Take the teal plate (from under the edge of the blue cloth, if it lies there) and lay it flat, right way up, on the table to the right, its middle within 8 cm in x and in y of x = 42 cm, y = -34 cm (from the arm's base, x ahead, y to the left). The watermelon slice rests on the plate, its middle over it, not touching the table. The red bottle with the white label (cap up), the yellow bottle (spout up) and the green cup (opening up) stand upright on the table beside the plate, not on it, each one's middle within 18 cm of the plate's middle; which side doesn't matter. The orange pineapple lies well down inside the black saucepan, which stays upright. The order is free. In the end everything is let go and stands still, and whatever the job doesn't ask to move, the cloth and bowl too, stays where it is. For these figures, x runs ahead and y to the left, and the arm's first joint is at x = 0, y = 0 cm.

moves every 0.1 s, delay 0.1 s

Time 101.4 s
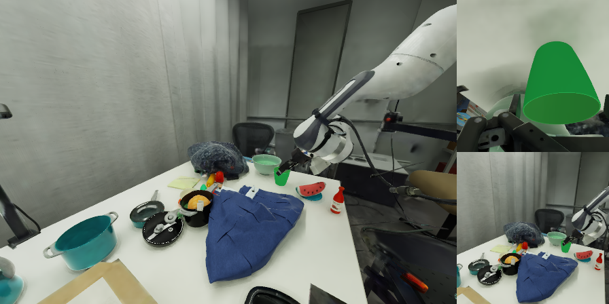C519 R567587417462582543424500435088e633461327

R503501497
R503501499
R502500500
hold
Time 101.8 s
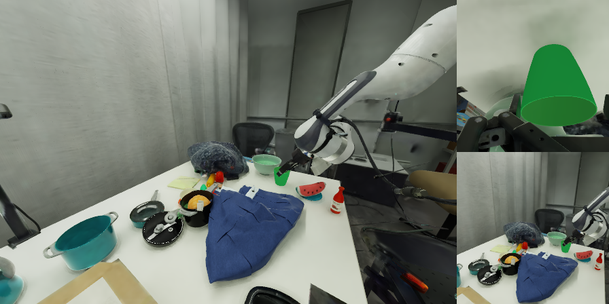C519 R568588417462582543424500435087e634460327

hold
hold
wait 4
R504479491
R508458483499501500500
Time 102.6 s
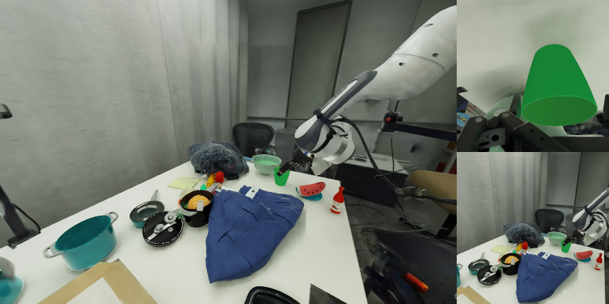C519 R567586416462582543425499434087e634459325

R494458482498505500500
R480465482495509501500
R465476482493512502500
R468483485494510502500
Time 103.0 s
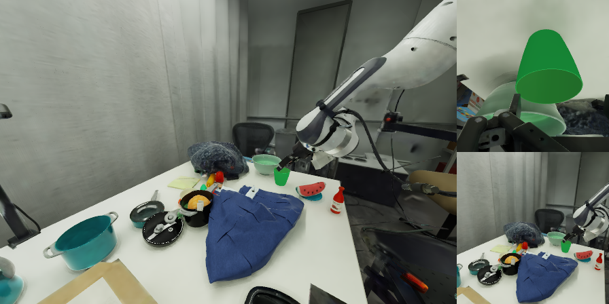C519 R563579413463582543422498438087e629455320

R464487491495511503460
R463489497494512504460
R459491501493514504464
R464490502494511504475
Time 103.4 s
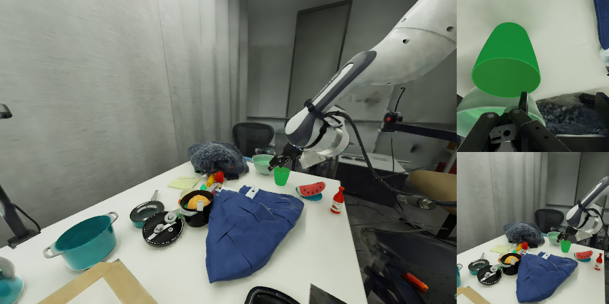C519 R552578410466584543416494446063e617453314

R460489501495511505485
R458491502494512505495
R454494503493514505500
R461496504495511504500
